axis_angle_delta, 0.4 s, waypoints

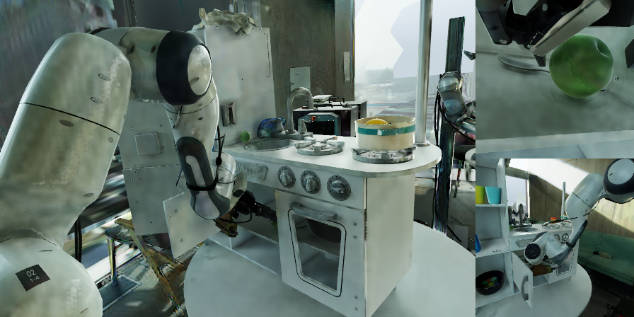R 684 76 -223, 66 -50 -56, -51 -85 15, 84. Camera -65 -387 204, 75 61 -24, 60 -79 -10

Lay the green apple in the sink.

position: 0.9 0.1 -0.8; rotation: -0.41 0.32 0.86 0.9; gripper: 4.4
